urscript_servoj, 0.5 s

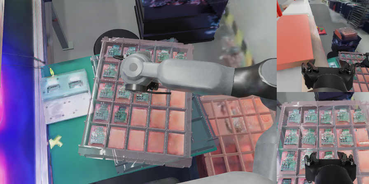R joints 27 59 -72 93 157 -4 76, 554 -108 75, 31 -11 -94, -31 -95 1, 74. L joints 33 74 -6 -115 -135 27 33, 410 329 537, 77 -24 -59, -27 -96 4, 89. Camera 97 6 987, 43 -9 -90, -21 -98 0
servoj([0.4780, 1.0211, -1.2511, 1.6168, 2.7336, -0.0627, 1.3294]) # right
rq_move(45) # right
servoj([0.5736, 1.2901, -0.1095, -2.0077, -2.3611, 0.4796, 0.5844]) # left
rq_move(0) # left

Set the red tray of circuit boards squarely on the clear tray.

servoj([0.4818, 1.0128, -1.2493, 1.6273, 2.7246, -0.0646, 1.3252]) # right
rq_move(163) # right
